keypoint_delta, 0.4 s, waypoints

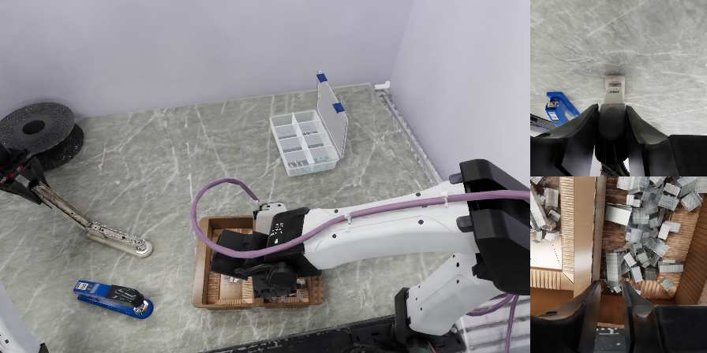R 12 659 277, -7 89 45, 99 1 14, 21. L -470 604 449, 17 98 -6, 33 0 94, 27. Camera 711, 0 77 63, 100 0 0

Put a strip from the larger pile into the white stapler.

R499504500506501501498500499 L500502500499499494503499505
